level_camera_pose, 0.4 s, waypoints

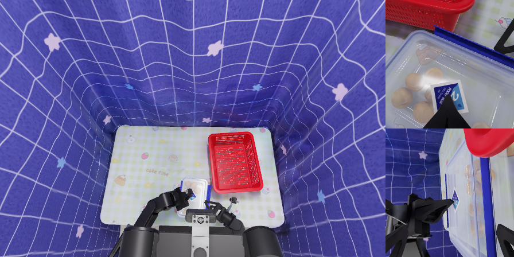R 59 1178 173, -75 27 61, 28 96 -8, 100. L -37 1202 220, 68 69 26, 35 0 -94, 0. Camera 1299, -2 89 46, 100 2 0
R515794293425527561528596492100 L491801305568569526535500406000

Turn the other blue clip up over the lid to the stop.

R511792292424526560528596494100 L489806304564573523537497407000
